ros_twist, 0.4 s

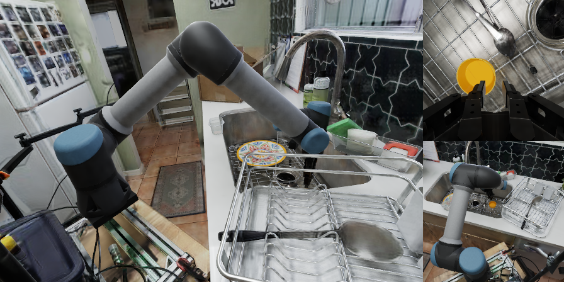R 592 -401 110, -16 0 -99, 98 15 -16, 25. Camera -121 -622 692, 62 63 -47, 66 -74 -13

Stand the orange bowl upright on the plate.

twist: {linear: {x: -0.002, y: -0.002, z: -0.027}, angular: {x: 0.00, y: 0.00, z: 0.00}}
gripper: {position: 0.025}
